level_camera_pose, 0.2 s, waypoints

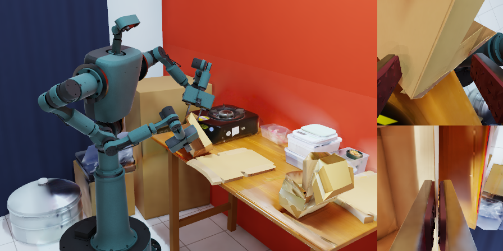R -11 785 1845, 17 66 73, -85 48 -24, 2. L 17 673 1963, -31 83 -47, -93 -38 -4, 50. Camera 843, 0 34 94, 100 0 0
R497696711517566573415548476002 L504668741469583453407462496050

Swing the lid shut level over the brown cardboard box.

R497696711517566573415548476000 L504668740468583454407462497049
